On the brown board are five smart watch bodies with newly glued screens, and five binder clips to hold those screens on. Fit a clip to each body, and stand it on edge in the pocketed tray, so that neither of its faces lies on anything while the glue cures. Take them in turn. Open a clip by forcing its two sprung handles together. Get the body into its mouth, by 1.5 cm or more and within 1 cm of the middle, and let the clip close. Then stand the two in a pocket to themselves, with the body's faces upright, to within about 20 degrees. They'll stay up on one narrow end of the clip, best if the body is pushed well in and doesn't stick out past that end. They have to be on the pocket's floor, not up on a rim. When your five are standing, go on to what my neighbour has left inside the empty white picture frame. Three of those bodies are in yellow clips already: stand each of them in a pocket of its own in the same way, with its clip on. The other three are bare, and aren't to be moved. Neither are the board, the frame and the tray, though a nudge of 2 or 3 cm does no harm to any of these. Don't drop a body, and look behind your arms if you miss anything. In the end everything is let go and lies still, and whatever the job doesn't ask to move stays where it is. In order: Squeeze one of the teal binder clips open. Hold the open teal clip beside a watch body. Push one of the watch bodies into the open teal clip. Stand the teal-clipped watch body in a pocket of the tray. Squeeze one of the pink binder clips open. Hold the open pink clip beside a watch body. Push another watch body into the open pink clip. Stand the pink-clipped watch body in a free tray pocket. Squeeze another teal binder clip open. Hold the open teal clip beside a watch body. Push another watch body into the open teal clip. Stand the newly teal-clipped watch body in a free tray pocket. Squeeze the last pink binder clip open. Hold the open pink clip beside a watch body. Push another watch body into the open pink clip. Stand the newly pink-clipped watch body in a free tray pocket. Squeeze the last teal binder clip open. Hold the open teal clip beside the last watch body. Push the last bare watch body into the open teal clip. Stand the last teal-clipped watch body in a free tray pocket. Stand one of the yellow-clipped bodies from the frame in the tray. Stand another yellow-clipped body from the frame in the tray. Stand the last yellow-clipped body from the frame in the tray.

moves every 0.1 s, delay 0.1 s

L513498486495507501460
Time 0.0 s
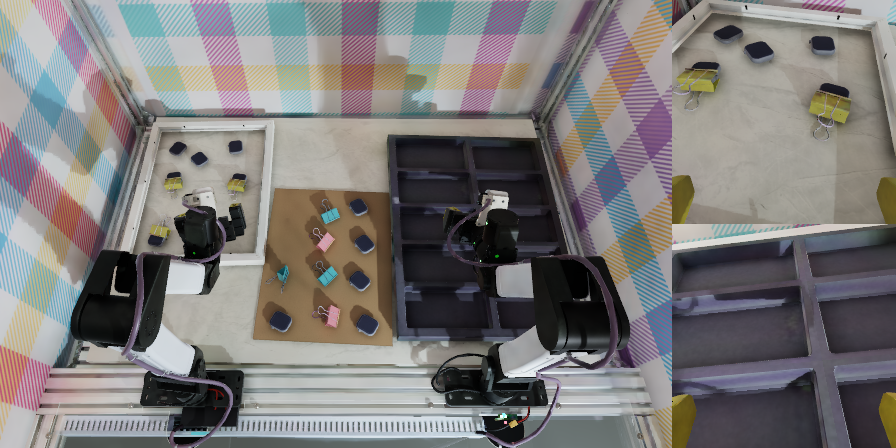C560 R582717387505545589599506492093 L427720390484547587598498520093

L527496472490515501460
L541492456484523502475
L553492447480530503494
L557501439475533505500
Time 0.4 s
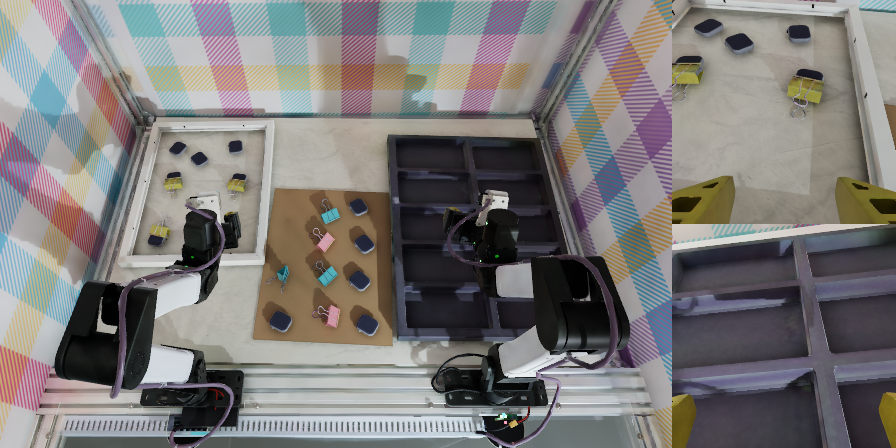C560 R582717387505545589599506492093 L434715383494552585600499508050

L556509434471534508500
L555508433470534509500
L554501434472534509500
L546499439475530508500
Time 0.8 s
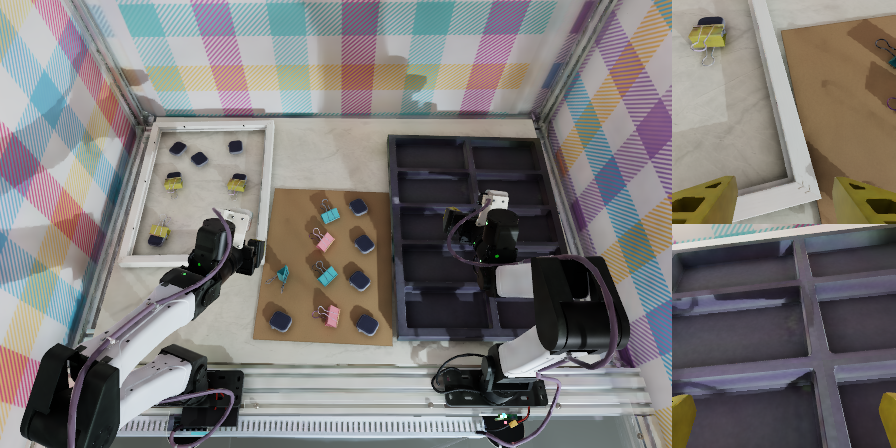C560 R582717387505545589599506492093 L453715365518570569596502473048

L538498443478526508500
L520499460485517506500
L508498476491509504500
L500497489495504502500
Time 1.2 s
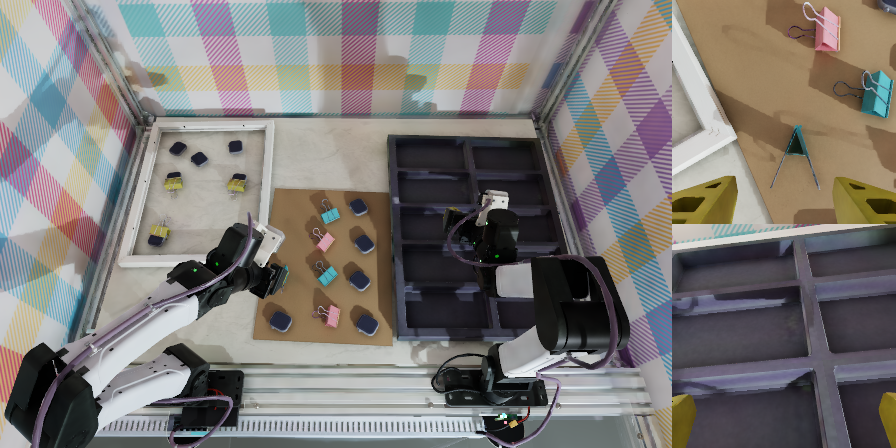C560 R582717387505545589599506492093 L465715350527583549587501450048

L501494495498503500500
L502491499
L504490500501503499500
L504490501
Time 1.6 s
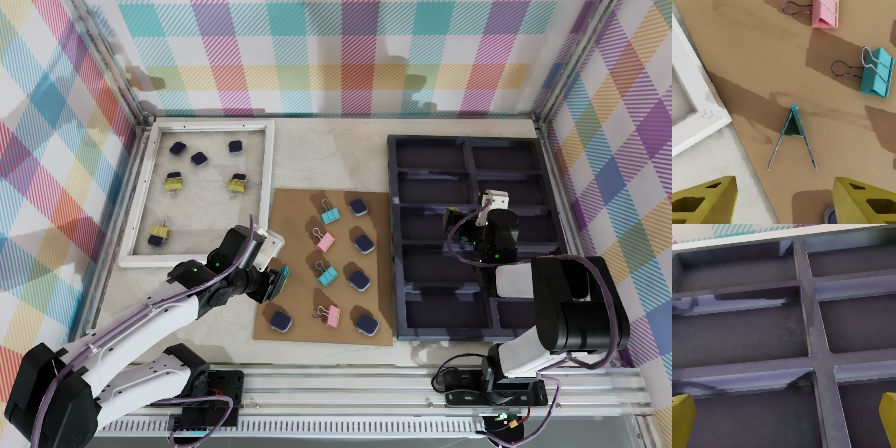C560 R582717387505545589599506492093 L464716348526585545586501449048

L502493501
L501496500
hold
hold
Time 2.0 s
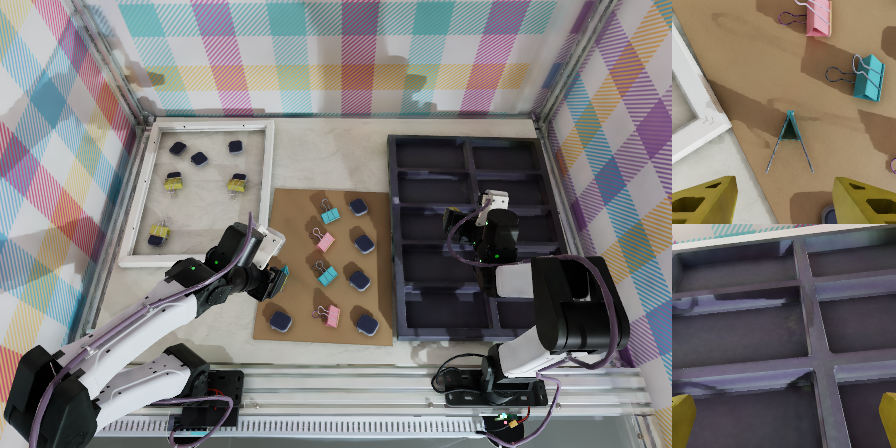C560 R582717387505545589599506492093 L465714348527585545585501447048

hold
hold
L509507511504501497500
L518514520507502494500
L517529520506502495500
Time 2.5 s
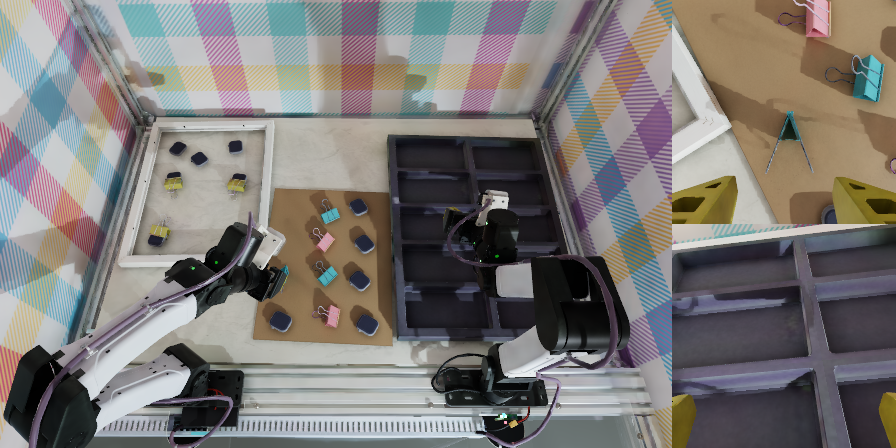C560 R582717387505545589599506492093 L465714349528584546585501447048

L511542513502501498500
L506535508501501499500
L506522507501501499500
L505514506501500499500
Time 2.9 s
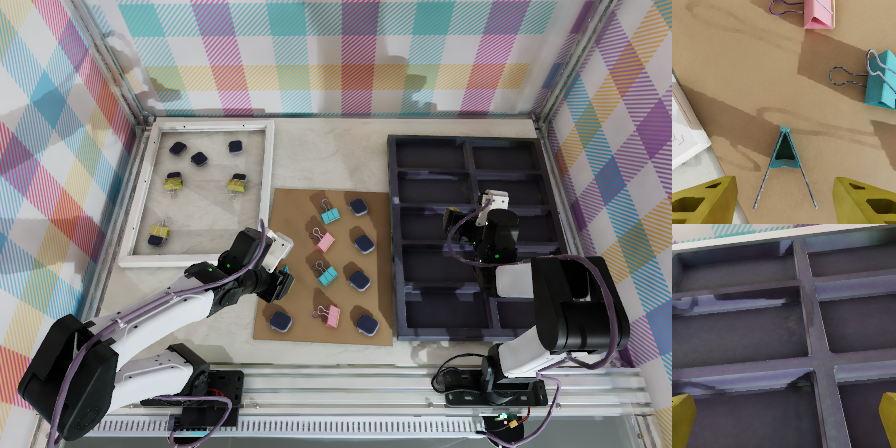C560 R582717387505545589599506492093 L468724351529585545584500446048

L503515503499500501500
L501514501
L500511500
L500507501
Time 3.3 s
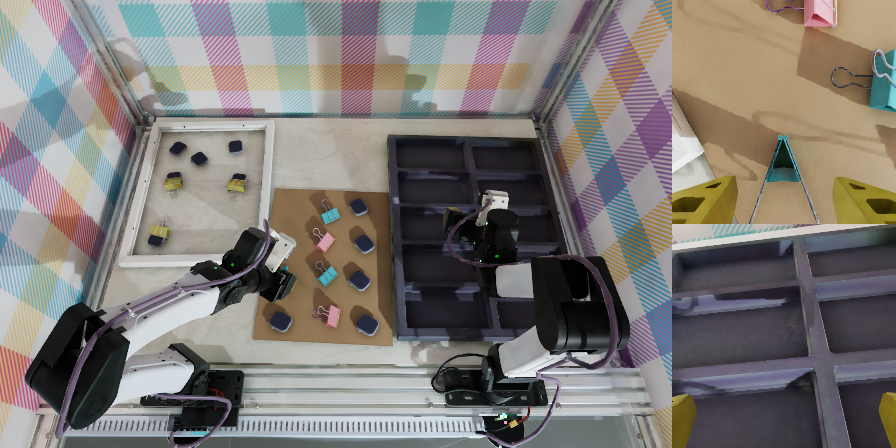C560 R582718387505545589599506492093 L469727352528585544584500445048

L500507502
L500507502
L500507502
L499507500
L498506499
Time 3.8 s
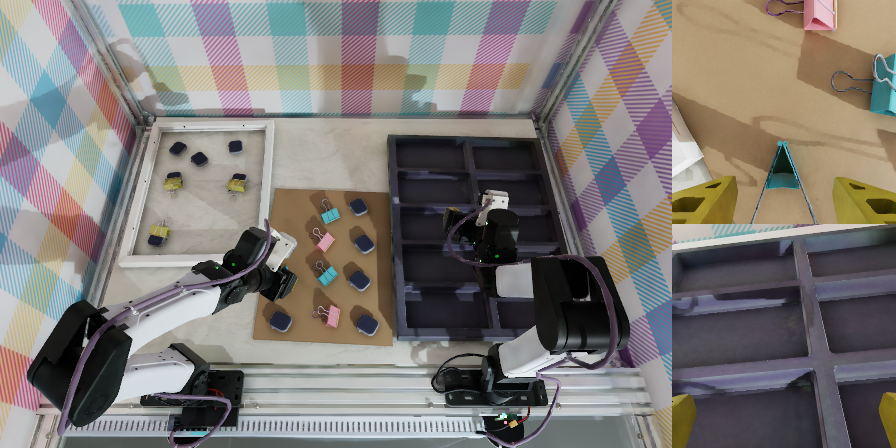C560 R582718387505545589599506492093 L469727353529585545584500445048

L498505498
L499503499
hold
hold
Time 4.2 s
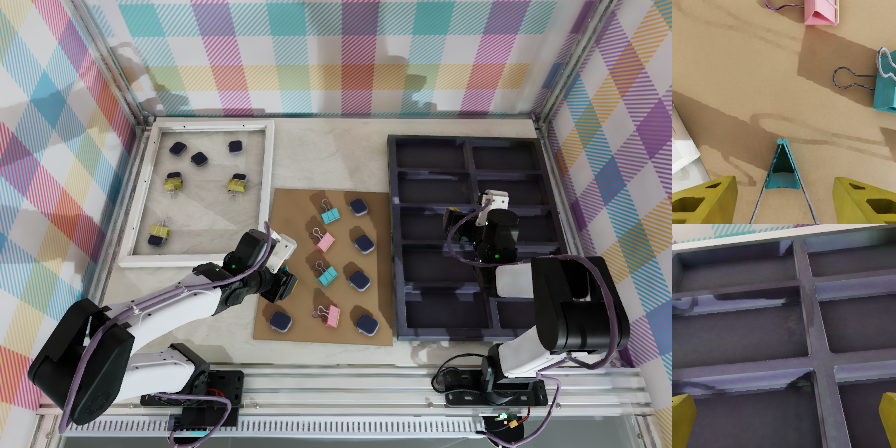C560 R582718387505545589599506492093 L469728352529585544584500445048

hold
L499500500500500500478
L499500500500500500478
L499500500500500500489
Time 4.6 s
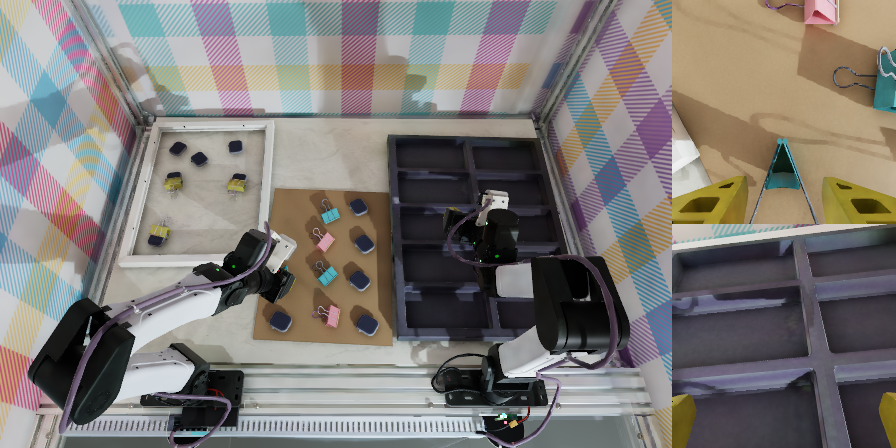C560 R582718387505545589599506492093 L469728352529585544584500445032

hold
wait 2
L500499500500500500492
L500499500500500500492
R482490489505501509475 L500499500500500500490
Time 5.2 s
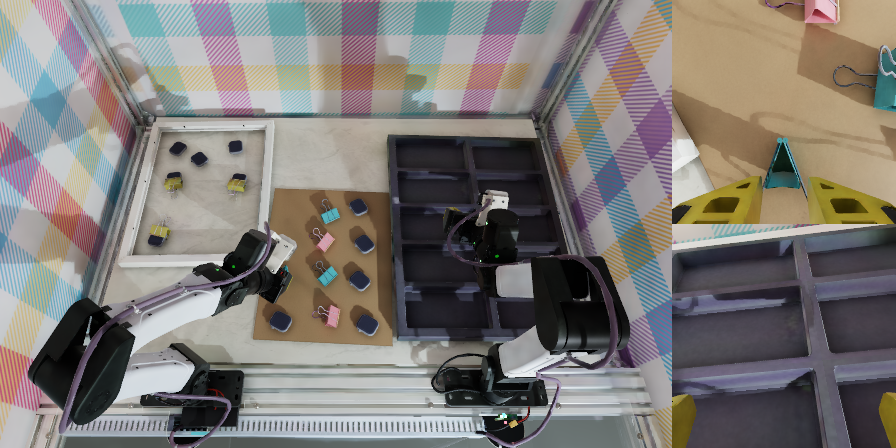C560 R582718387505545589599506492093 L469728352529585544584500445021

R464481479510502517475 L500500500500500500494
R446468468515502528487 L500499500500500500491
R443452467521505536500 L500499500500500500491
R445444469522508545500 L501483502503500498492
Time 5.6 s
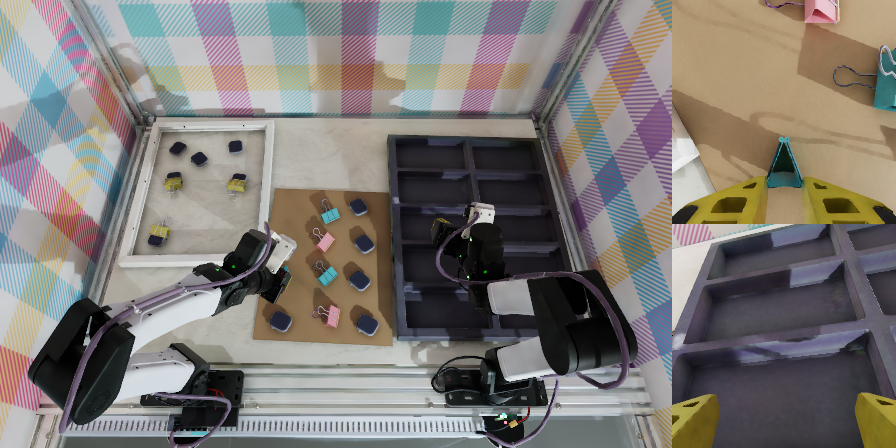C560 R567717379493542590598522497068 L469728352529585544584500445017

R448445468520509550500 L503466504505500497490
R451447468515509555500 L507446505500498492490
R453448467512508559500 L512432507495496489490
R455446467508507563500 L526435510486492474490
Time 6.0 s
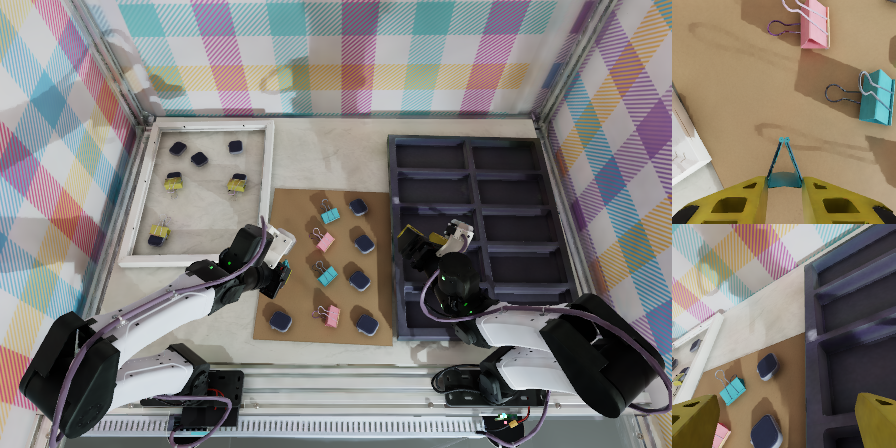C560 R544704366476523594579560506068 L470719354532582547584499446017

R456447467504505566500 L535448509477488461490
R456451468498503568500 L544459508468488452490
R453449471494501569500 L553461510463490447490
R453445478492500568500 L561449515462494444490
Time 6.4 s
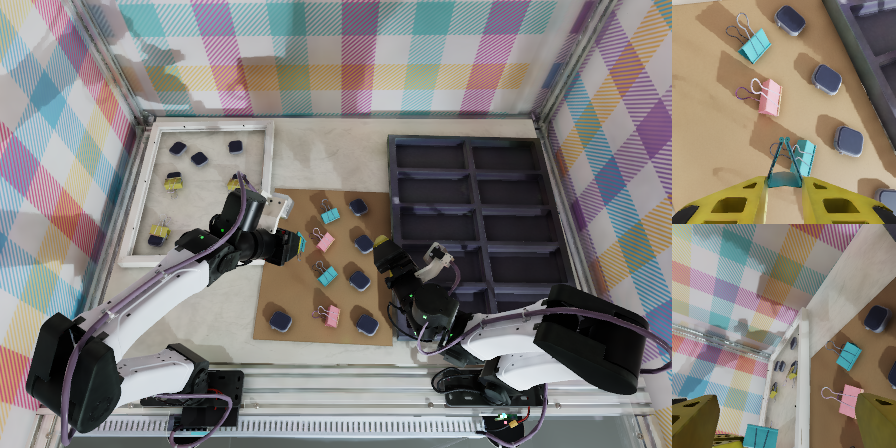C560 R524695353463505593535593508068 L480703360553575540583462460017

R455447484489498565500 L566436521462497442490
R469460505491500548500 L563432522465501447490
R480473521493501531500 L557433520467505453490
R491484521496502517500 L538448510477506467490
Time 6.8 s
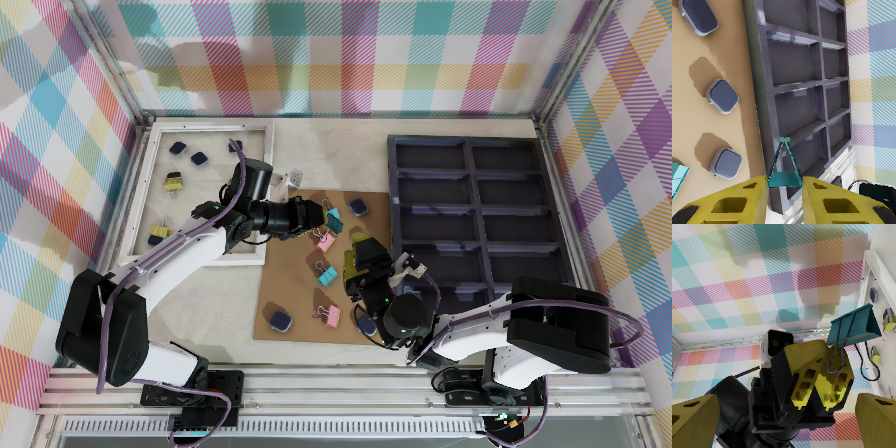C560 R508682349460492591482598501068 L498692366582553520556418490017

R496491513498501510500 L522462504487505479490
R495496503499499505500 L510473499494504487490
R494497501 L506480501497503492490
R494496500 L505483502499502494490
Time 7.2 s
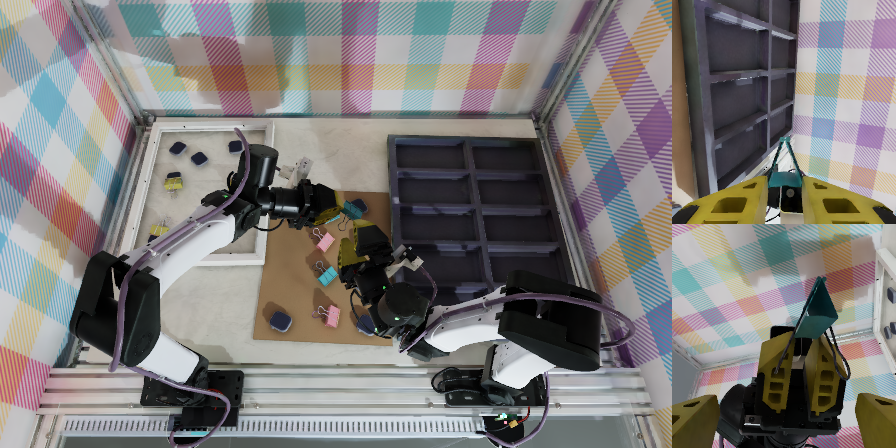C560 R509681354464490593472596499068 L505684367591539511539408502017

R495495500 L504485503500502495490
R496495501 L503488503501501496490
R497496500 L502493503
R498498500 L501499501
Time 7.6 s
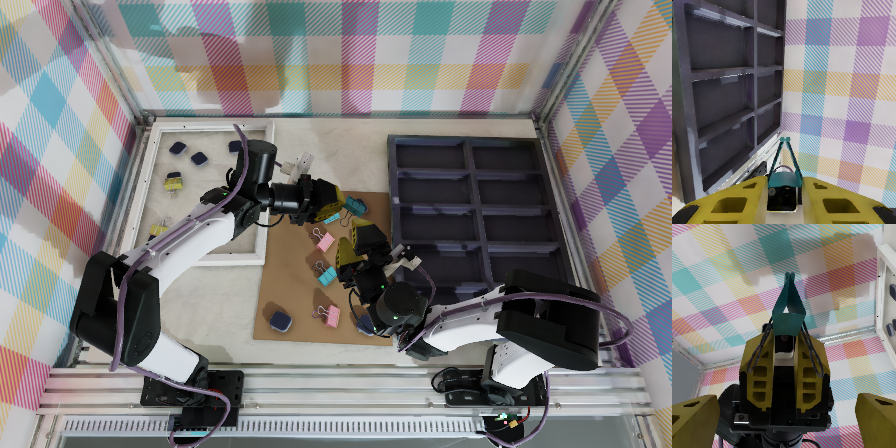C560 R508680354464490593470595499068 L506680367593535510535406502017

hold
hold
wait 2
R496497509499504500500
R493495518498508500500
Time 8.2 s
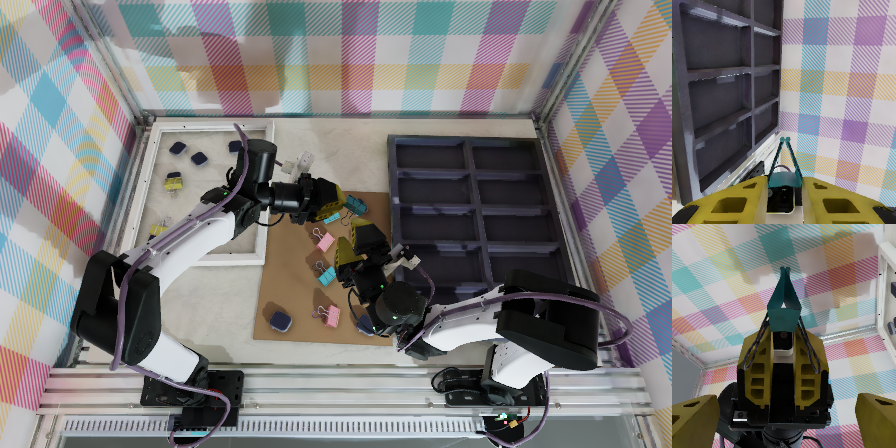C560 R507680354463490592470595499068 L506680368594534510534406502017

R492496523498508499500
R497503525497507497500
R503510517497506495500
R503511509497504495500
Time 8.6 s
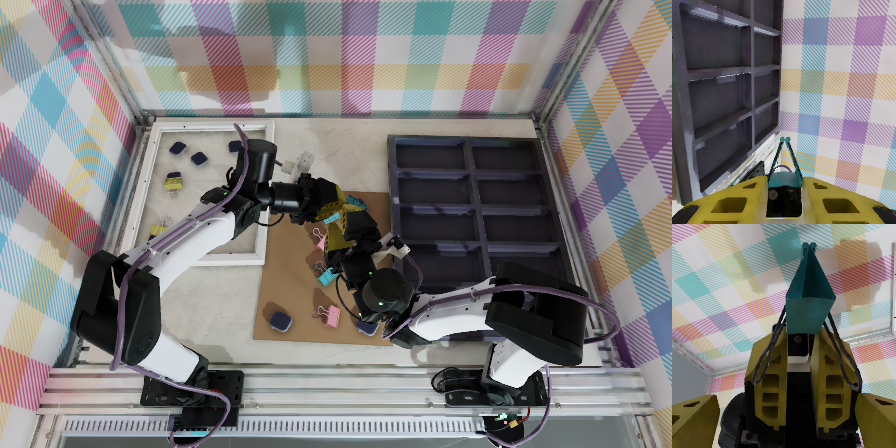C560 R503676360468488594466594501068 L506680368594534510534406502017

R502510503498502496500
R502508502498502497500
R502507502498502497500
R503507502498502497500
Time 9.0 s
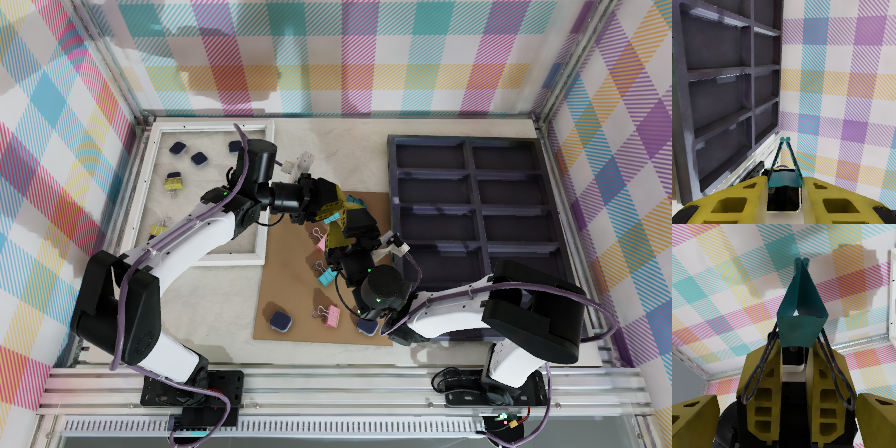C560 R503677361469489594467595500068 L506680368594534510534406502017

R503506502498502497500
R502504502
R502502502
R503500501
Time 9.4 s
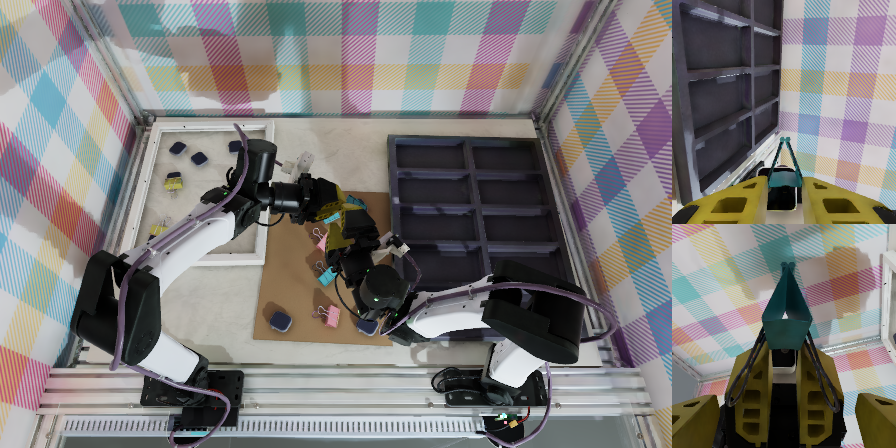C560 R503678361468492595470595499068 L506680368594534510534406502017

R502499501
R502498501
R501498500
R501498500
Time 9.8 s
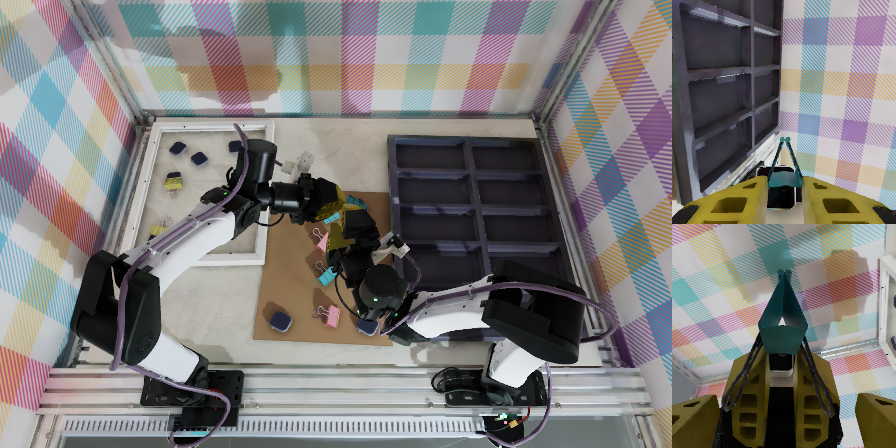C560 R504679361470492595471596498068 L506680368594534510534406502017

R500498500
R500497500
R500498500
R500498500
hold
R505499499
R509499499
R508499498
R507500497
R505502496
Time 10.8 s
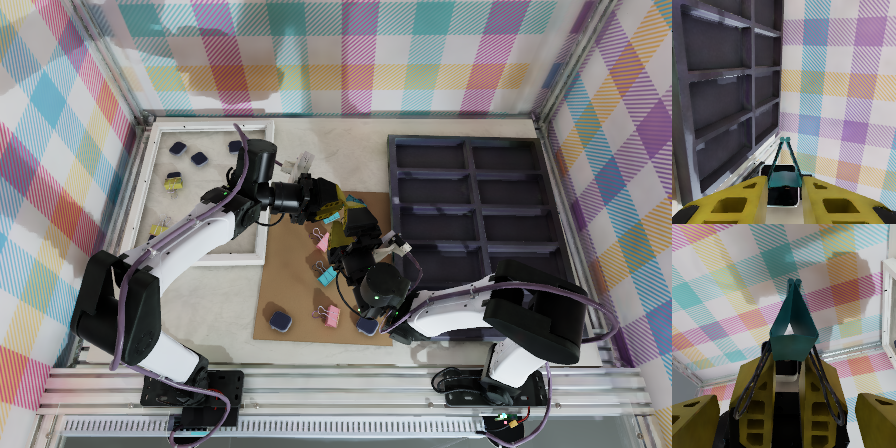C560 R505678362471492595470595499068 L506680368593534510534406502017

R505503496
R505503496
R505503496
R504502497
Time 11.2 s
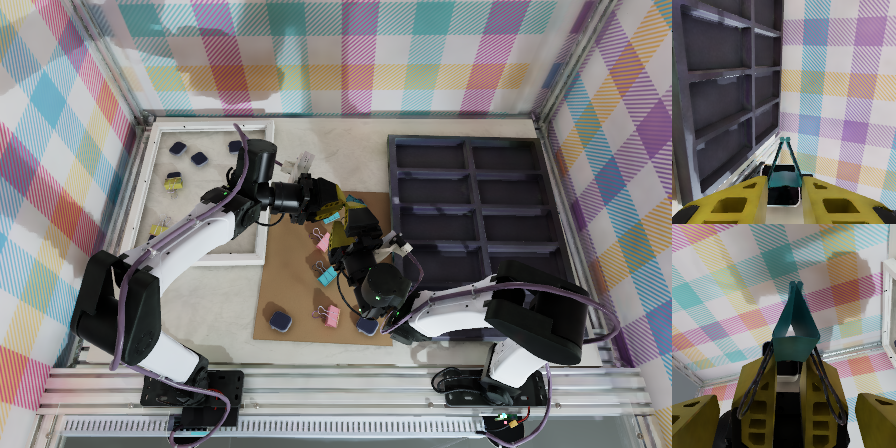C560 R505678362471492595470595499068 L506680368593534510534406502017

R502501498
hold
hold
hold
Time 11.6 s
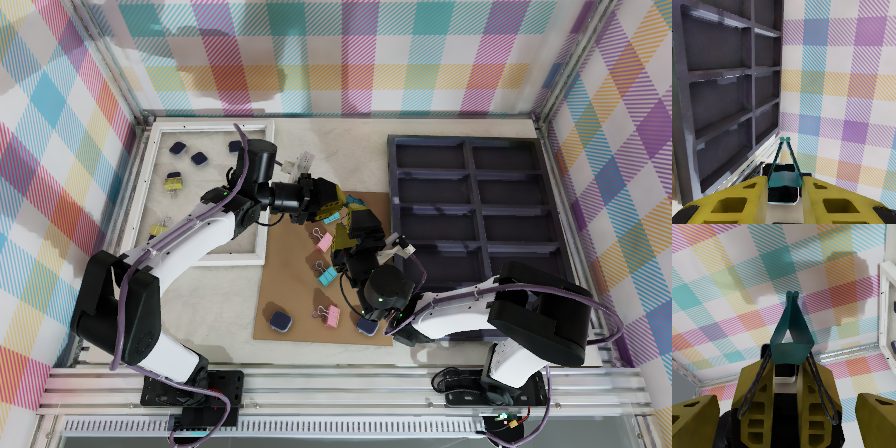C560 R506679361471492595471596499068 L506680368593534510534406502017

R499498499
R499498499
R499498499
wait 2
R500499500501500501470
R500499500501500500471
R500500500500500500486
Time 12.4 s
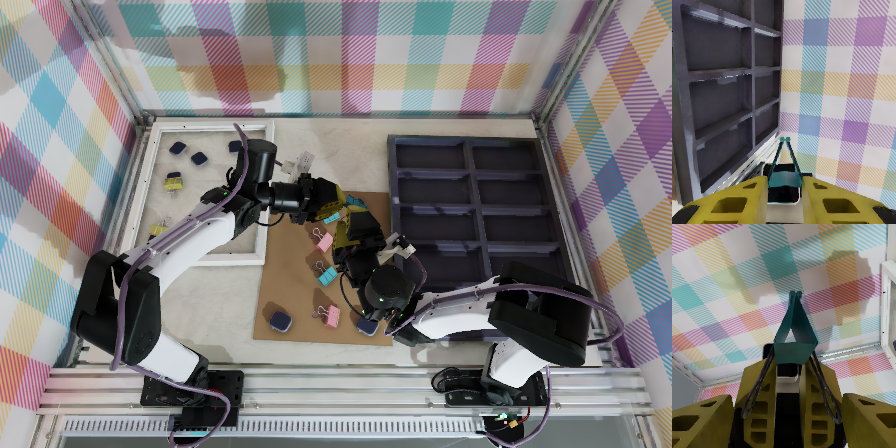C560 R506679361470492595470595499048 L506680368594534510534406502017

hold
hold
hold
R500499501500500500460 L499501500499500500533
R500499501500500500460 L499501500499500500533
